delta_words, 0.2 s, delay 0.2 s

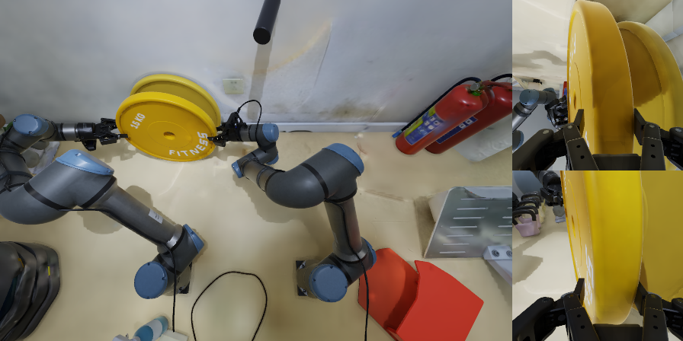R -215 818 542, -90 36 23, 29 13 95, 56. L -610 790 544, 90 36 26, -31 9 95, 56. Camera 1026, -1 92 40, 100 1 0

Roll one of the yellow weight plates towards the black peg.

R left 5 up 1 near 19 tipaway 5 close 1 L right 4 near 21 tipaway 5 cw 1 open 1
